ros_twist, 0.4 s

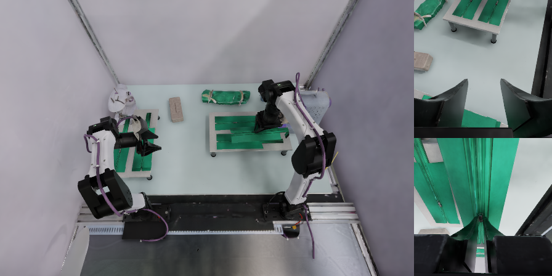R 318 -190 186, 1 -3 -100, -100 -8 -1, 8. L 247 245 213, 33 -88 -35, -94 -35 1, 54. Camera -183 19 958, 51 2 -86, 0 -100 -2

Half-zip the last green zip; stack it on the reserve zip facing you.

right_twist: {linear: {x: 0.008, y: -0.012, z: -0.001}, angular: {x: 0.00, y: 0.00, z: -0.07}}
right_gripper: {position: 0.001}
left_twist: {linear: {x: 0.000, y: 0.000, z: 0.000}, angular: {x: 0.00, y: 0.00, z: 0.00}}
left_gripper: {position: 0.054}
